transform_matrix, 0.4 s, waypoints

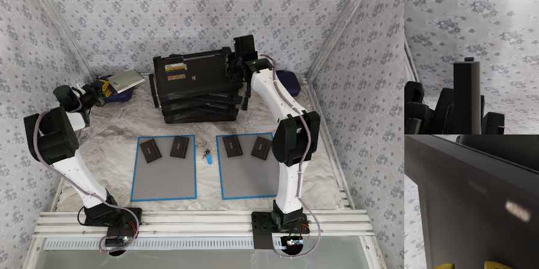R 553 -109 247, 75 26 -61, -58 -20 -79, 13. L 504 396 170, 87 -48 -11, 17 9 98, 11. Camera -121 -32 853, 50 2 -87, 3 -100 -1
right matrix: 0.329 -0.575 0.749 0.553 -0.944 -0.198 0.262 -0.109 -0.002 -0.794 -0.609 0.247; gripper: 0.013
left matrix: 0.458 0.172 0.872 0.504 0.874 0.088 -0.477 0.396 -0.159 0.981 -0.110 0.170; gripper: 0.011

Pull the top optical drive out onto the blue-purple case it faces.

right matrix: 0.336 -0.636 0.694 0.543 -0.942 -0.222 0.253 -0.111 -0.007 -0.739 -0.674 0.257; gripper: 0.012
left matrix: 0.224 0.055 0.973 0.514 0.973 0.033 -0.226 0.413 -0.045 0.998 -0.046 0.193; gripper: 0.000
